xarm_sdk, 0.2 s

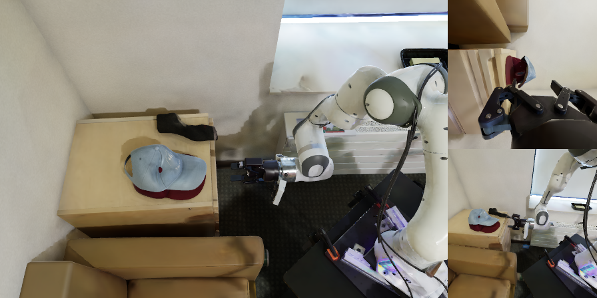R 540 223 90, 60 80 0, 5 -4 100, 89. Camera 189 547 1196, 35 -29 -89, -64 -77 0
arm.set_servo_cartesian([540.3, 223.2, 89.9, 90.0, -3.6, 143.3])
arm.set_gripper_position(848)

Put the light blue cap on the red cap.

arm.set_servo_cartesian([540.9, 220.7, 91.7, 89.2, -3.0, 143.3])
arm.set_gripper_position(849)
